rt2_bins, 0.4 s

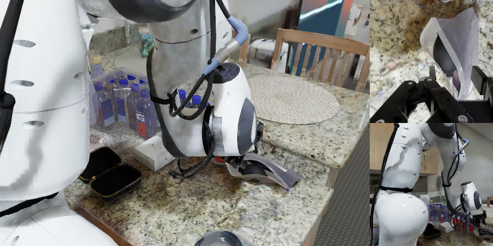R 570 -2 120, 47 -2 -88, 87 -19 46, 52. Camera -96 -276 659, 69 50 -52, 59 -81 0

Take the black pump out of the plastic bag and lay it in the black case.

0 128 128 128 128 127 128 103
